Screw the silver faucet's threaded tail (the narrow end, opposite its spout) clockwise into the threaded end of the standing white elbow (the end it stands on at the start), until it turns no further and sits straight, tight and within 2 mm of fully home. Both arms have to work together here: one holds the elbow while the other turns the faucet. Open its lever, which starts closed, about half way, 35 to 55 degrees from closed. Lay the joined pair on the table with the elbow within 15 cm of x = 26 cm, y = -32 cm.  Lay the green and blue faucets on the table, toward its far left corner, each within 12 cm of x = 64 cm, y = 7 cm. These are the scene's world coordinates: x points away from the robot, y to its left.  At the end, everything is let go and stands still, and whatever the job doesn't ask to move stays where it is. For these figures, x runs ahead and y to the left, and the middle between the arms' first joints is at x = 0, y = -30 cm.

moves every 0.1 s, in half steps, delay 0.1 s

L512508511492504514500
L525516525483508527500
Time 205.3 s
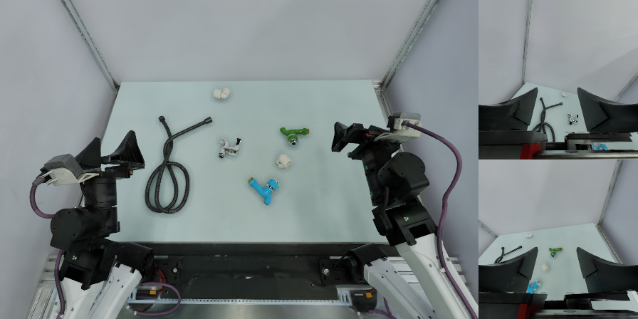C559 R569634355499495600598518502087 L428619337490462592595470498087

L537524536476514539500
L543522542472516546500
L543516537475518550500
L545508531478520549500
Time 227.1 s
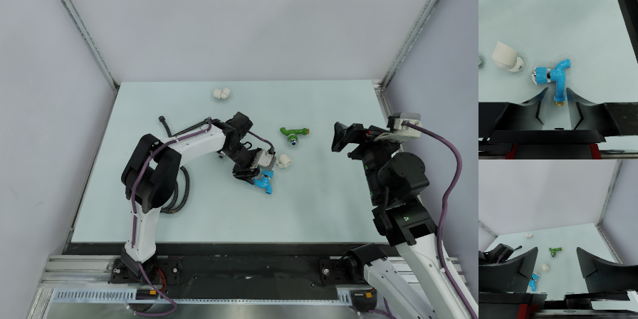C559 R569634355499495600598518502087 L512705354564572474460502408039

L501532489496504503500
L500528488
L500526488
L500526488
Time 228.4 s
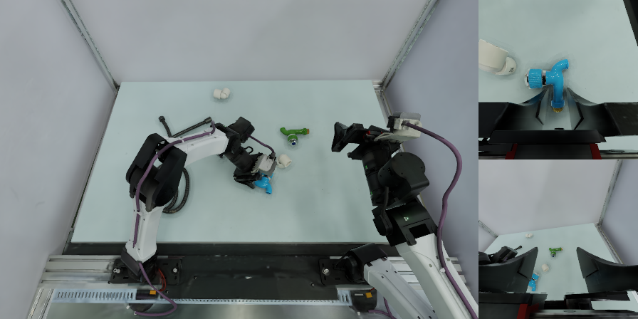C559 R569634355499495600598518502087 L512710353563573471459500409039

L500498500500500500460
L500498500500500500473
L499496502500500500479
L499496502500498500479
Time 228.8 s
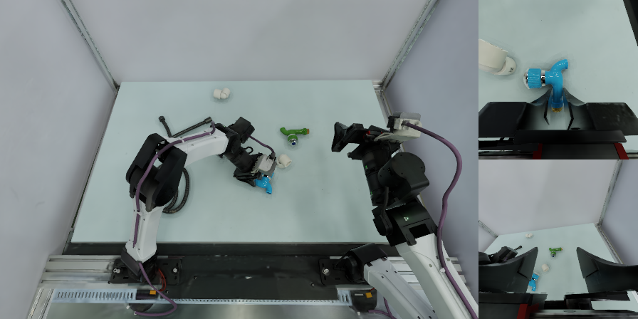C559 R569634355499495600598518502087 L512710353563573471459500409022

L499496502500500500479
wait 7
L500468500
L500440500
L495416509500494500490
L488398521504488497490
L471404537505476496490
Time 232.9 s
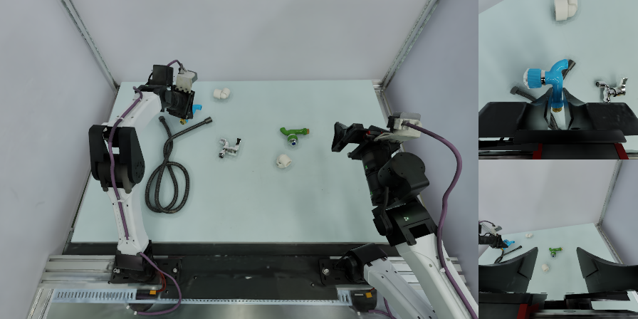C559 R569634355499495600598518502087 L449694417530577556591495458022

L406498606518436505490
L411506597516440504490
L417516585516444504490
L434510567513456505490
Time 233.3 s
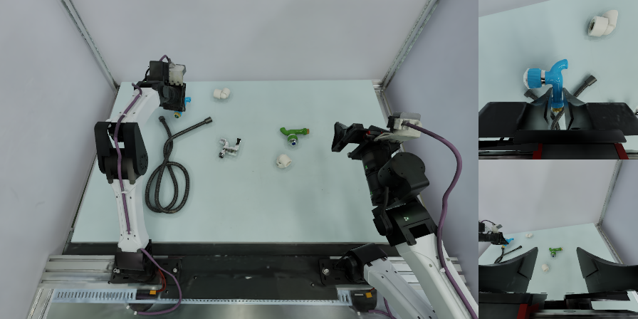C559 R569634355499495600598518502087 L440697428516576562598497480022

L450516550513466505490
L461514542516476504490
L467512539518480505490
L468508537518482505490
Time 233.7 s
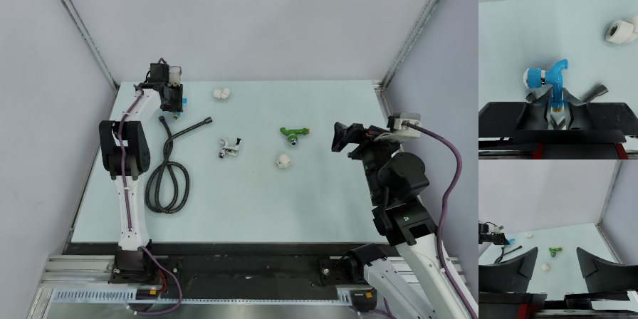C559 R569634355499495600598518502087 L436702431510577563599496489022

L468518533515482506490
L469522528513484505490
L469524527513484505490
L469522527513486505490
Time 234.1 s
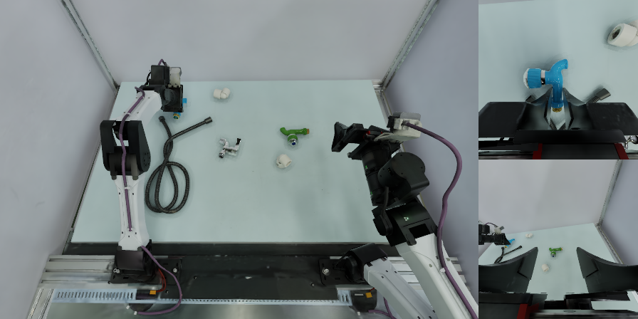C559 R569634355499495600598518502087 L436705432509576564599496490022

L470520529513486505490
L470512529515486506490
L470510529513486505490
L469510527513486505490
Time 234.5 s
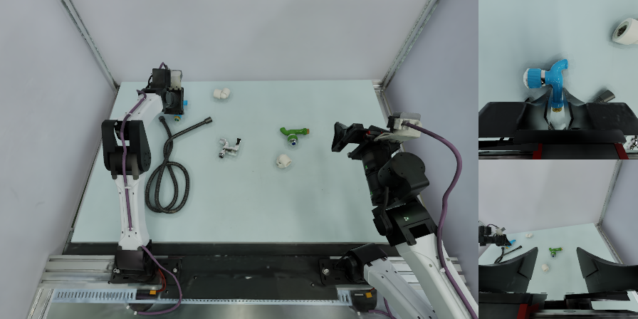C559 R569634355499495600598518502087 L436708432509576564599496490022

L469506527513486505490
L469506527513486505490
L469504527513486505490
L469504527513486505490
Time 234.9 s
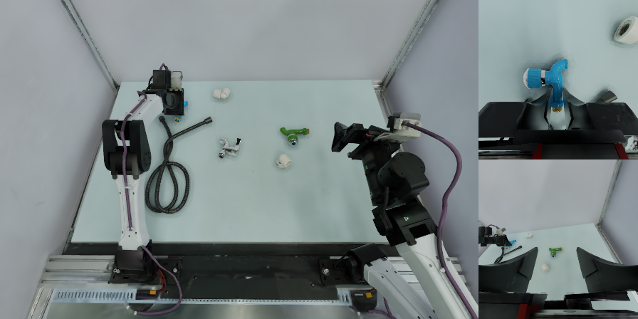C559 R569634355499495600598518502087 L436709433509576564599496490022

L470504525513486505490
L469504524511486504490
L469502524511486504490
L470500525511486504490
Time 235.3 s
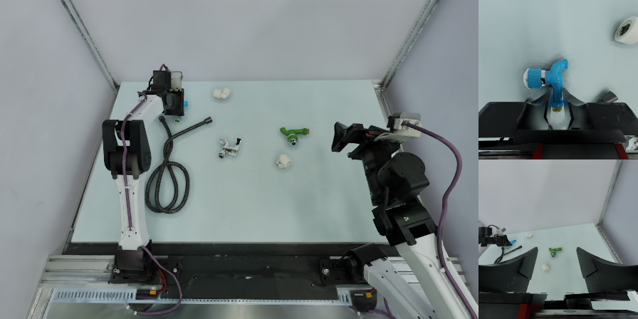C559 R569634355499495600598518502087 L436709433509576565599496490022

L471500523511486506490
L481498519509490505490
L491496513508494502490
L498494508506498501490
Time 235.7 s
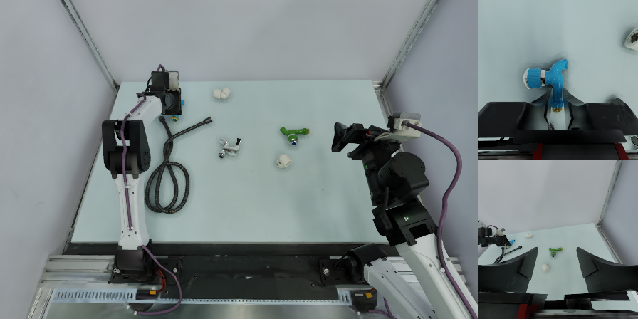C559 R569634355499495600598518502087 L433710435504574567600499496022

L503494504
L504492502
L503492499
L504494500
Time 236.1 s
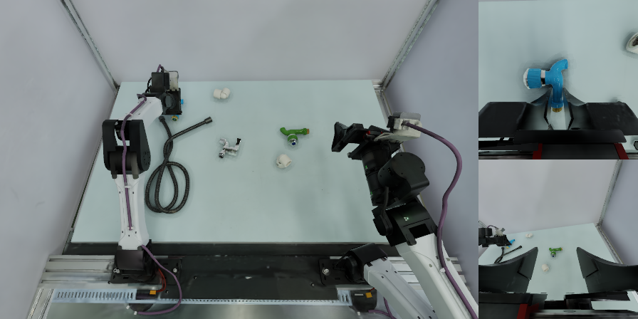C559 R569634355499495600598518502087 L432710436503573569600499497022

L503494499
L503494499
L503494499
L503494499
L503494499
L503494499
L503494499
L503494499
L503494499
L503494499
L503496499
R494504515492494486500 L500494500500500500521
R491510529483490473500 L500494500500500500521
R486512542475484462500 L500496500500500500520
R483512548472480455500 L500494500
R481512544473476453500 L500494500
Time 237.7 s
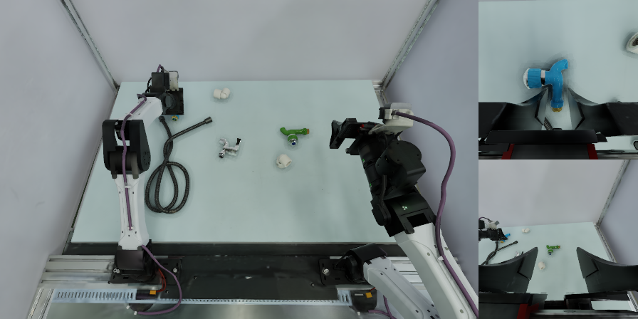C559 R568636360496504600600508504087 L432710436503573569600499497042

R481512540474474452500 L500496500
R481514540474472452500 L500496500
R482518541473470453500 L500496500
R484522541473468453500 L502496501
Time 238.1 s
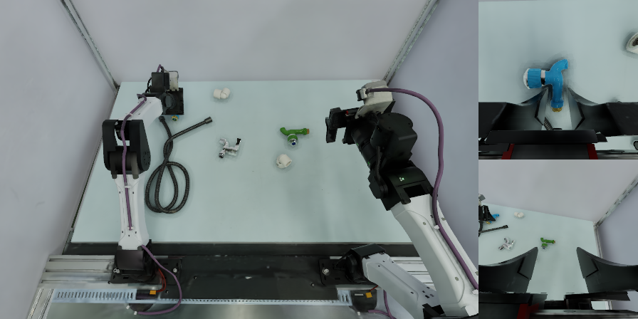C559 R566639368488520597598488515087 L432710436503573569600499497042

R485528540472466455500 L502496501
R485526540474464456500 L502494501
R485526540475462459500 L502494501
R486532542474458461500 L501494503
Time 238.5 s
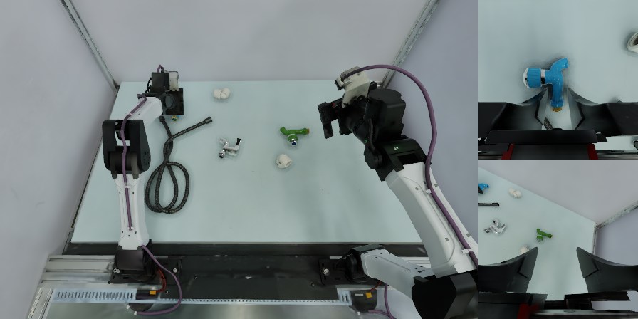C559 R564644376480538591591472531087 L432710435503573568600499497042

R487536541473458462500 L501494503
R487540541474454465500 L501494503
R486546538473452467500 L501494503
R487550536472450471500 L501494503
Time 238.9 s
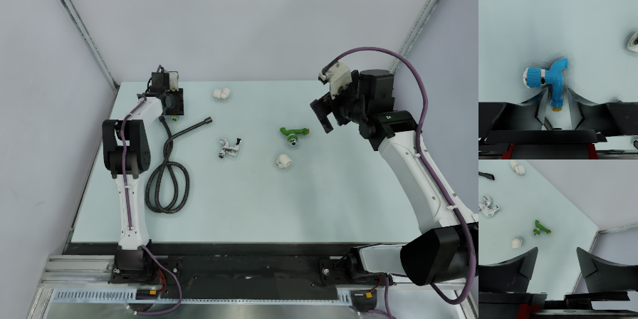C559 R563650384473554580578463551087 L432710435503573568600499497042

R487554536473448474500 L499494502
R486558534473446478500 L499496502
R485562531473444483500
R486568529473442487500
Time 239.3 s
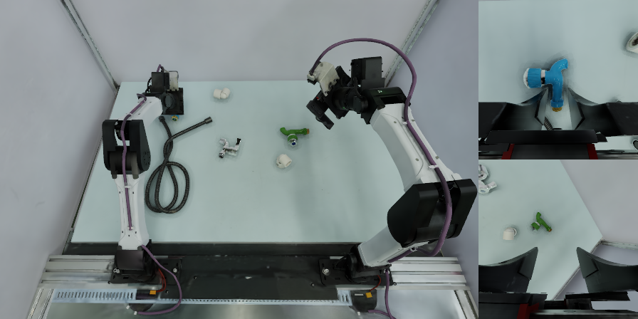C559 R562659392465567565560462571087 L432710436503573568600499497042

R486572526474440493500
R487576520474438497493
R484578516476438503493
R484580509477440508481
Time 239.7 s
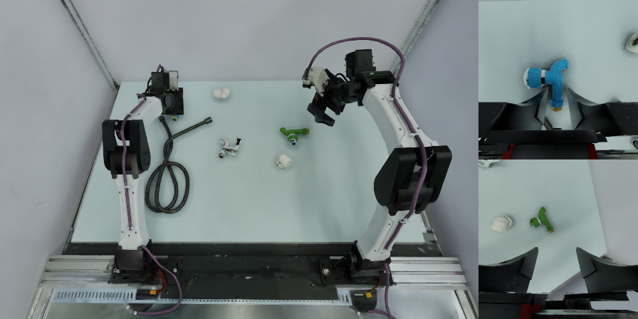C559 R562671400455577547538469587083 L432710436503573568600499497042

R482580504479440514485
R480554491483456514490
R481546489486460517486
R479538484488464518486
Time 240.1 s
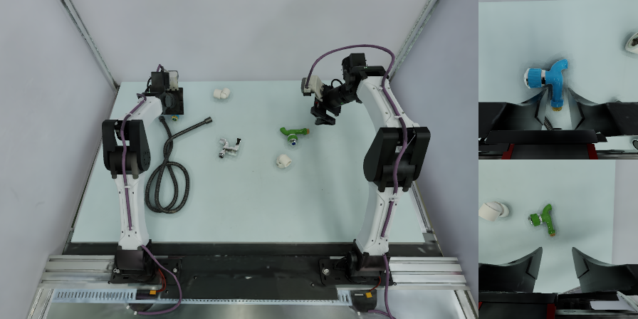C559 R563684404446579528518478596065 L432710436503573568600499497042

R481532492489464519490
R484528487489472517500
R485528481487476516486
R485520478487480516486
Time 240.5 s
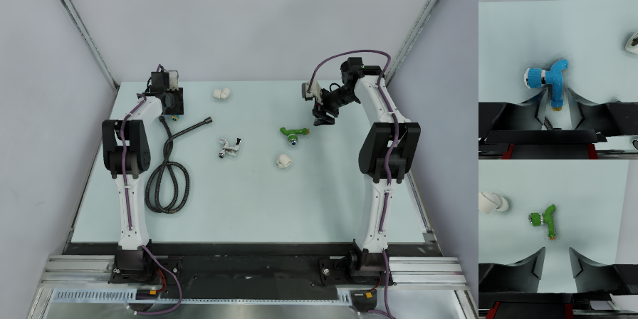C559 R562690406439577519506481598051 L432710436503573568600499497042

R484514484489480517490
R485514485489484517500
R485516481487486516500
R486516476487486516500
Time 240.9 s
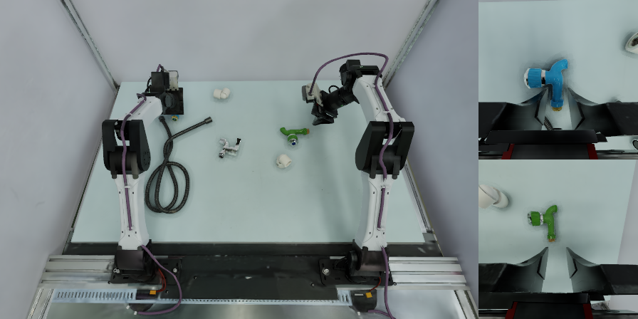C559 R562694408436576513499482598039 L432710436503573568600499497042

R486510479488486514500
R485510481488488514500
R488506480488490514500
R488502475488494514500
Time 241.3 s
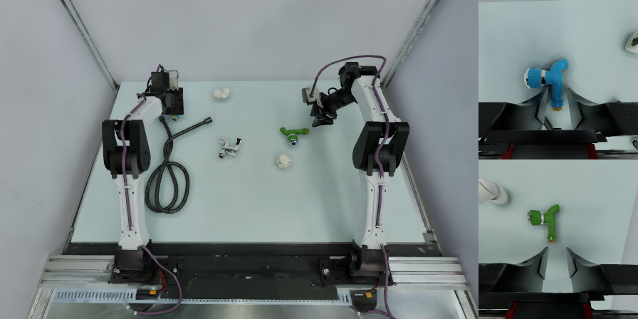C559 R561696408434575509494483598039 L432710436503573568600499497042

R488496475489496512500
R488492475489498512500
R486492476490498510500
R487492477490498510500
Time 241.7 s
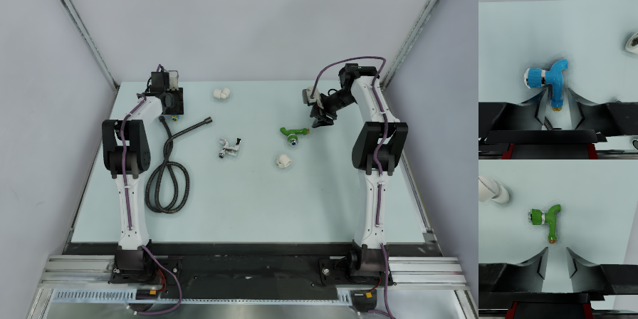C559 R561697408433574507493484598039 L432710436503573568600499497042

R488494480491498509500
R493494485493498508500
R495496493495500504500
hold
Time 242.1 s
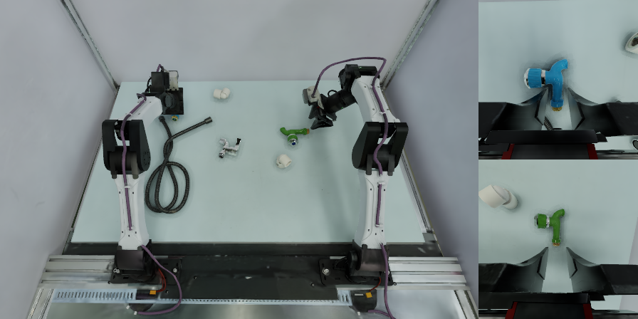C559 R560696405430572504492487599039 L432710436503573568600499497042

hold
R502506501
R502504501
hold
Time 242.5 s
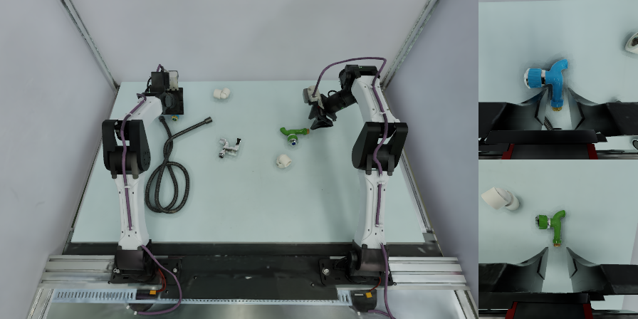C559 R560696405430571503492488599039 L432710436503573568600499497042

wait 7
R487510507503502499500
R473516512505502498500
R459522512505504498500
R453510515507506499500
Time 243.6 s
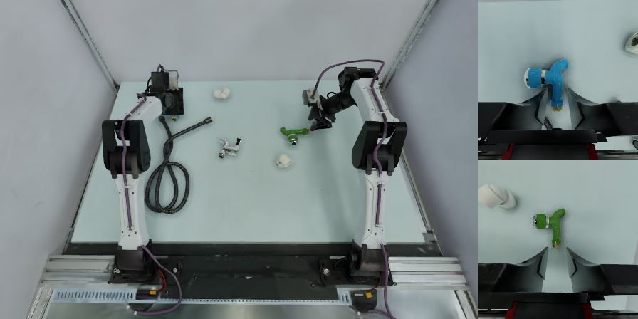C559 R560700406430571504494488599039 L432710436503573568600499497042

R447506517512502500500
R451496519516500500500
R465486518517500498500
R474482518516502500500
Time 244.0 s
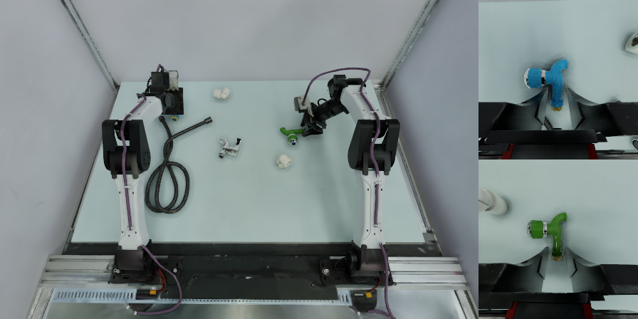C559 R554708406430571504495490599039 L432710436503573568600499497042

R478478515514500499500
R480472512513500498500
R477472505510498499500
R477476501508498498500
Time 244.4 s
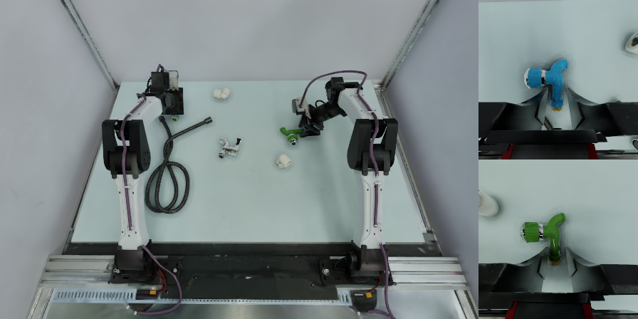C559 R553711407430571506497488599039 L432710436503573568600499497042

R479478497508498498500
R480480496505498498500
R478484495
R477488488501496498500
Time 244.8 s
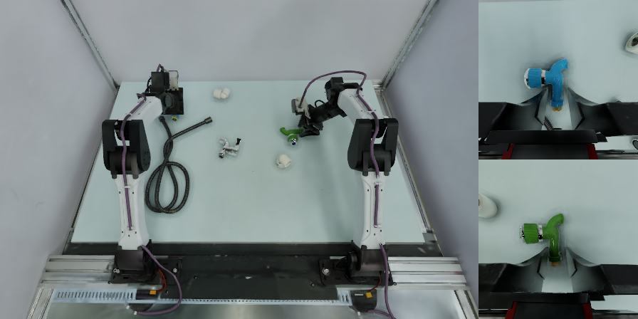C559 R553711408430571508497487599039 L432710436503573568600499497042

R477490483497496496500
R477490483
R477490483
R479490484
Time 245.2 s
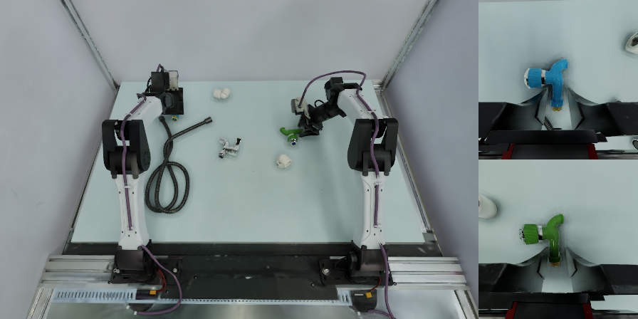C559 R552711408430571507497487599039 L432710436503573569600499497042

R484490487
R490490490
R492490489
R493490492
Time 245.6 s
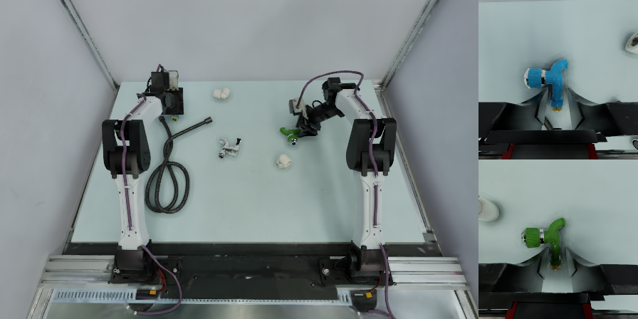C559 R550711407430571506496487599039 L432710436503573569600499497042

R496488495
R500490500
R504488502
R505488503
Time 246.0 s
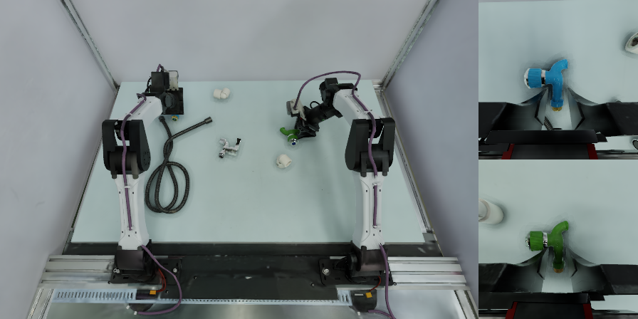C559 R549711405431572505495489599039 L432710436503573569600499497042

R504490505
R503492504
R503496504
R503498504
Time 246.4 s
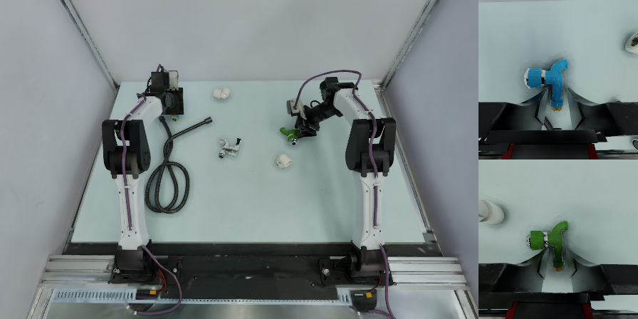C559 R549710405431572505495488599039 L432710436503573569600499497042

R503498504
R503498504
R503498504
R503498504
R503498504
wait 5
R499500502
R499502502
hold
hold
hold
hold
R498502499501500503460
R498502499499500502460
R498502499499500502474
R496502498499500502479
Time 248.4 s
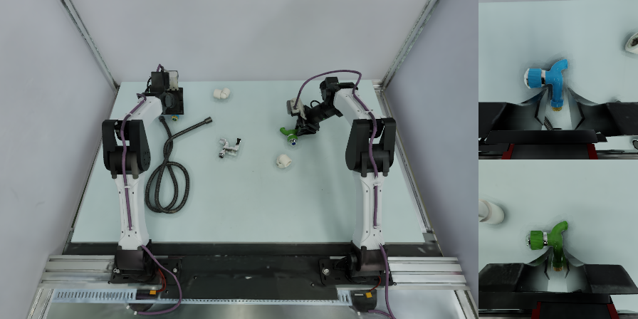C559 R549710406431572505495488599021 L432710436503573569600499497042

R498502499499500502479
R498502499499500502479
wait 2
R498472499
R498444499
R498418499
R496400500
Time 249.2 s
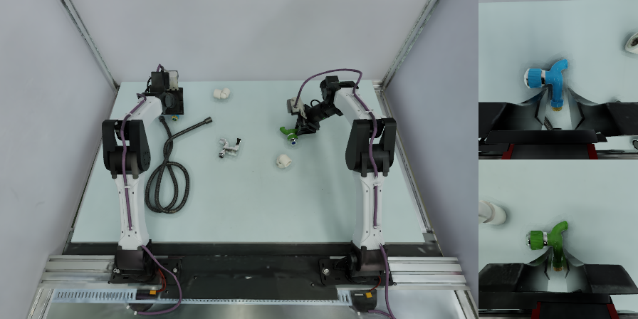C559 R549707406430572505495488599021 L432710436503573569600499497042

R482406488
R469416474
R451440460494500499490
R429450454
